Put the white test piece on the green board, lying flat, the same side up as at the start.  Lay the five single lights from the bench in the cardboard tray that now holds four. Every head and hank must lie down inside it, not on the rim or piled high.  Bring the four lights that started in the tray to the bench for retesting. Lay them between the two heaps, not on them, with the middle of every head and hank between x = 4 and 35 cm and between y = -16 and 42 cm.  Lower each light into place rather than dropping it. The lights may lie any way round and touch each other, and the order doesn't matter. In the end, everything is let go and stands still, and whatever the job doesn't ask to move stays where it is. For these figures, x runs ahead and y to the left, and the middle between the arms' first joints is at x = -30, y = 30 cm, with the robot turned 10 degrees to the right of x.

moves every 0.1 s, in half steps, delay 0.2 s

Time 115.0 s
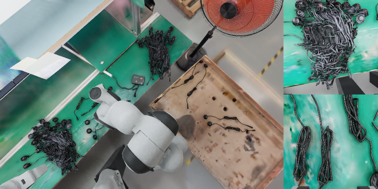C580 R440751283500600501451500587046e509620232 L359702175500600505580497560078e458619111

R525490492
R519492494
R511494495
hold
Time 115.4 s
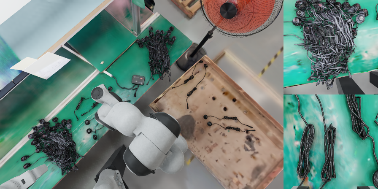C580 R443750282500600500451500587046e510619230 L359702175500600505580497560078e458619111

R496502500
R494504500
R492506501
R494506500
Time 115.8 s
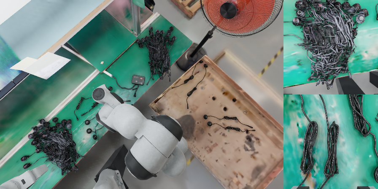C580 R444749281499600501451499587046e511619229 L359702175500600505580497560078e458619111

R494506500
R494506500
R494506500
R494506502
R494506502
R494504502
R494504502
R495502504
R495500504
R497500503
hold
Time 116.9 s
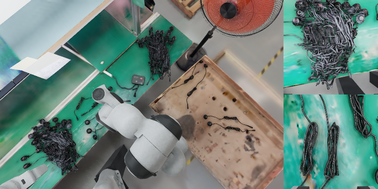C580 R443750281499600500451499587046e511619230 L359702175500600505580497560078e458619111

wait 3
R485522491
R469546483499502498500
R464550482
R463572483
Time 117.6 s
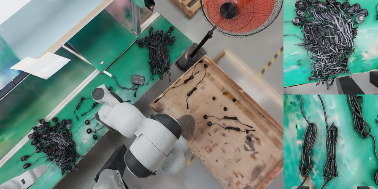C580 R442751281499600500451500587046e509620232 L359702175500600505580497560078e458619111

R467586488
R476580495
R485578500
R491572504
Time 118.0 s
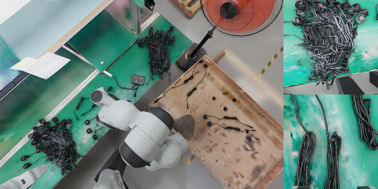C580 R438761278499600499451501587046e504624238 L359702175500600505580497560078e458619111

R493562505
R493554505
R493544503
R493534503
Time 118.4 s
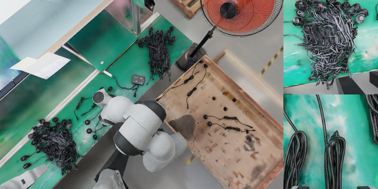C580 R438771278500600498451502587046e499630244 L359702175500600505580497560078e458619111

R494524502
R495518504
R496512502
R496510502
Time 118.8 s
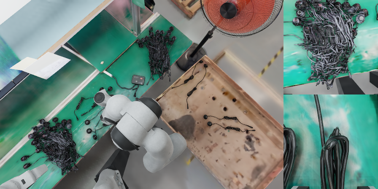C580 R437776278500600497451502587046e496633247 L359702175500600505580497560078e458619111

R494506502
R494504502
R494502502506500498493
R496500502506500498493
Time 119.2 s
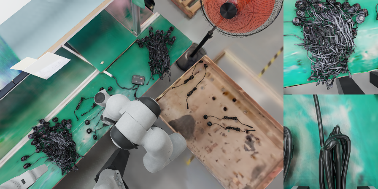C580 R437777278500600498451502587046e495634247 L359702175500600505580497560078e458619111

R496500502506500498486
R496500502504500498486
R498500501502500499486
R499500503502500499486
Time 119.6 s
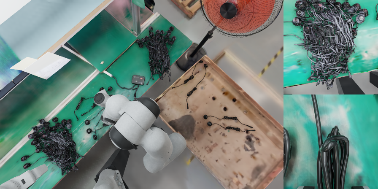C580 R437777278501600499451501587024e494634247 L359702175500600505580497560078e458619111

R501500502500502500493
R501500502500502500493
R498482496500500500493
R495464493
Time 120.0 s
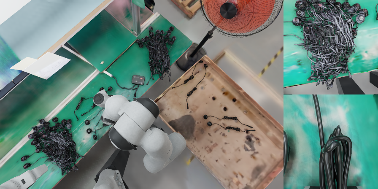C580 R437777278501600500452500588024e494634246 L359702175500600505580497560078e458619111

R488422488
R483382479
R483346475499502498490
R488326472499504498490
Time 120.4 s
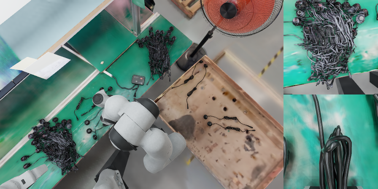C580 R434773278500600500452500588024e496632244 L359702175500600505580497560078e458619111

R496322469499504498490
R503326466499504498490
R509334466497504497490
R515340468497504497490
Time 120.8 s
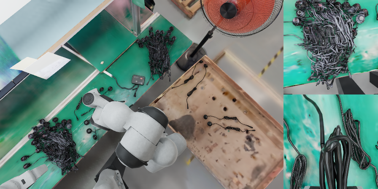C580 R427750276499600501455499590024e504623232 L359702175500600505580497560078e458619111

R531344480497504497490
R545346494497506499490
R578366515496506500490
R604388530496506500490
